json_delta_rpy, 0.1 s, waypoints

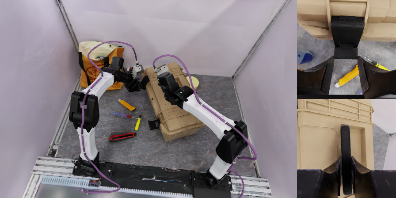R 401 -64 246, 83 0 -56, 30 -85 44, 18. L 462 127 164, 31 -75 -58, -91 -41 3, 51. Camera -144 30 953, 55 3 -84, 9 -100 3

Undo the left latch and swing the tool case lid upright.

{"right": {"position": {"x": 0.0, "y": 0.0, "z": -4.0}, "rotation": {"roll": -0.2, "pitch": 0.6, "yaw": 0.3}, "grip": 0.04}, "left": {"position": {"x": 2.5, "y": -2.4, "z": 9.1}, "rotation": {"roll": -0.5, "pitch": -1.5, "yaw": -0.2}, "grip": 0.56}}
